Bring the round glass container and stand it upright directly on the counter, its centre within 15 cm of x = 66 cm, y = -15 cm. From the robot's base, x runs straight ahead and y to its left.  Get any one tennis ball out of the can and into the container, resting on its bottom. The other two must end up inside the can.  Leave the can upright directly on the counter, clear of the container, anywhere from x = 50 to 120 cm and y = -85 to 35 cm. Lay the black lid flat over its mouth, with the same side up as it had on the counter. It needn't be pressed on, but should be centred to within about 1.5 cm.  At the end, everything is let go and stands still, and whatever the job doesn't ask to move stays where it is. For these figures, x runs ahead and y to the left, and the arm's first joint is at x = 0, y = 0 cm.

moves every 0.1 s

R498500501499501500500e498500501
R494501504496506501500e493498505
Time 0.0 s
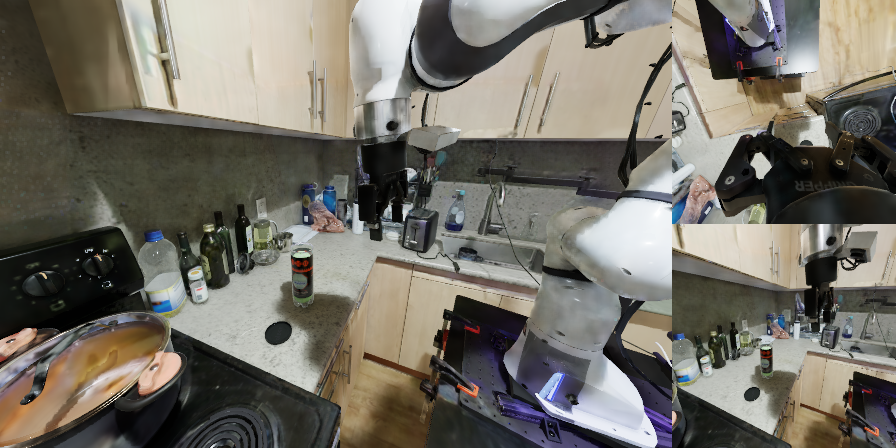C519 R530538345517599503441512420087e637456325

R487502509492513501500e485496511
R477503517487522502500e475495520
R467504528483531502500e463493529
R457506540479539501500e451494537
R449509556476547499500e441496546
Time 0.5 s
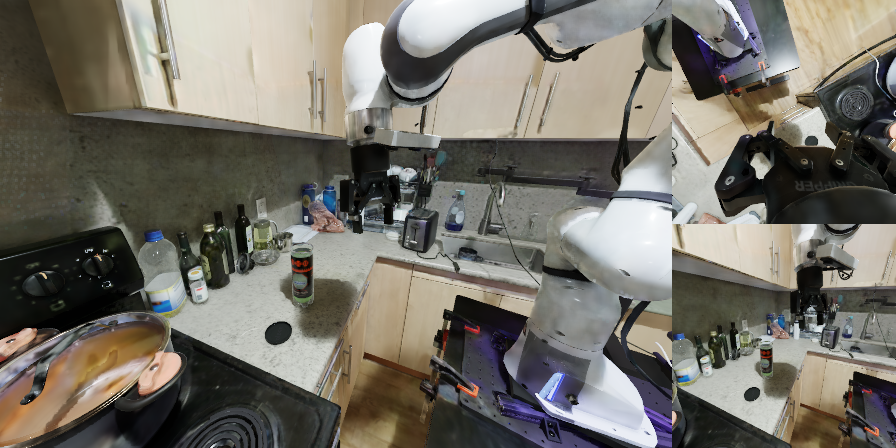C519 R523540353511598482419499442087e629455332

R445515573474555498500e433501553
R444523594474562495500e428507560
R449533615474568493500e426515566
R458543636476572490500e425524569
R470533602483552491500e443521551
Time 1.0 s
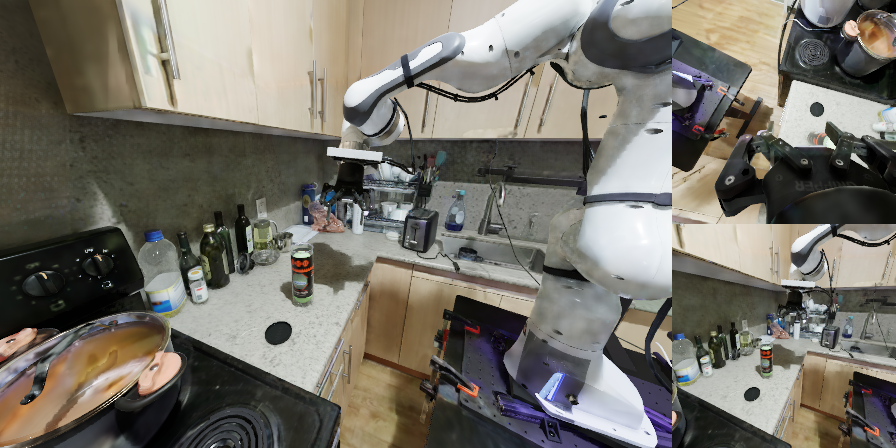C519 R509551392487587452402496520087e609457351

R481540615485554489500e445528553
R494547632485561487500e447536556
R496534605489548490500e460530543
R517545629490554488500e458539550
R536553647491561486500e458548554
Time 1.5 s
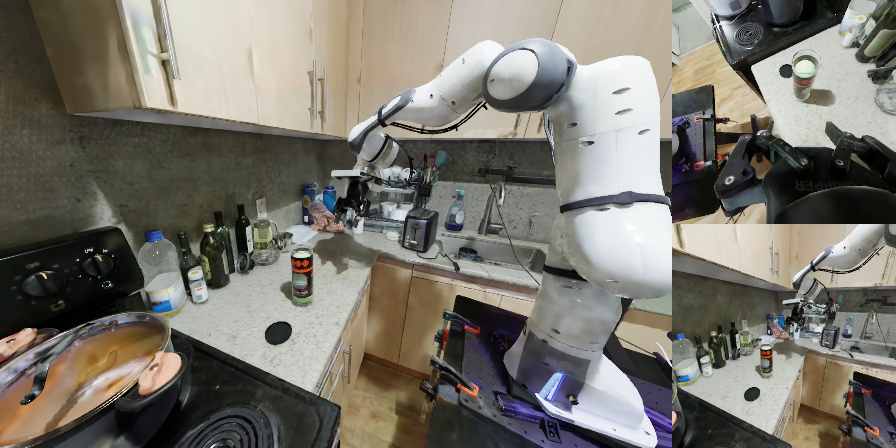C519 R511566430467583454432512572087e595465367

R529540615494548489500e466540542
R549546630495551487500e466550547
R566547641498557485500e467559549
R550534610499544488500e474548538
R567533617501545487500e476557542
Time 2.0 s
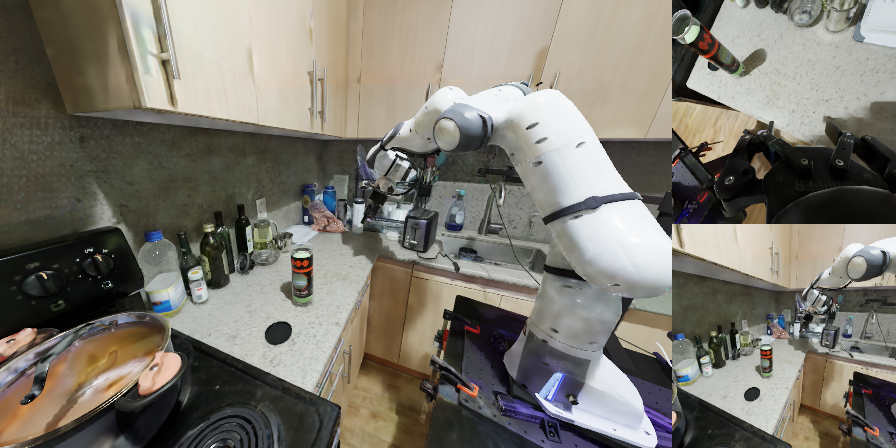C519 R536583482456587481502522597087e584482383

R578529621504549487500e479564542
R558519594504537489500e483552533
R567517596506538488500e486560534
R568512596508539488500e489565534
R571506601511541487500e492573535
